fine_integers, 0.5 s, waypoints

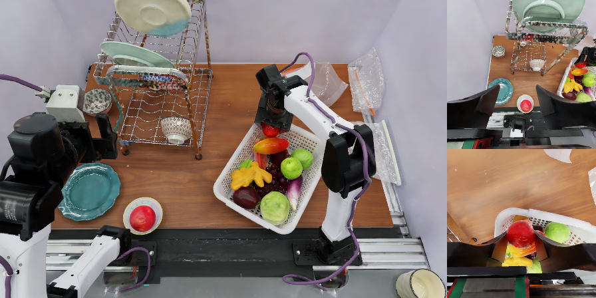R 382 -155 120, 35 -10 -93, -29 -96 0, 58. L 185 295 388, 91 0 -42, -1 -100 -1, 86. Camera -171 13 954, 49 -1 -87, 0 -100 1
38151,-15489,11997,30034,-4443,5621,5839,18530,29507,38759,-26493,184,-16840,8560

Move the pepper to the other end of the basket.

38177,-15535,10525,29912,-4388,5618,1782,18532,29506,38762,-26490,185,-16843,8560
